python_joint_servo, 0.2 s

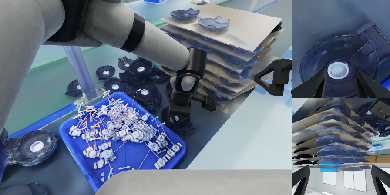R joints 51 72 126 -142 7 -67 -67, 324 -243 262, 77 4 -63, -3 100 4, 89. L joints -94 9 -97 -97 50 50 -34, 390 -58 31, -1 -1 -100, -98 21 1, 42. Torso joints 480. Base. Camera 64 60 466, 70 -1 -72, 0 -100 0
right.servo_j([0.892, 1.259, 2.191, -2.480, 0.116, -1.163, -1.173])
right.gripper.move(0.089)
left.servo_j([-1.638, 0.163, -1.688, -1.684, 0.869, 0.869, -0.597])
left.gripper.move(0.042)
torso.move(0.480)
base.move(0.000, 0.000, 0.000)

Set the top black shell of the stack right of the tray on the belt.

left.servo_j([-1.628, 0.158, -1.689, -1.677, 0.869, 0.869, -0.590])
left.gripper.move(0.043)
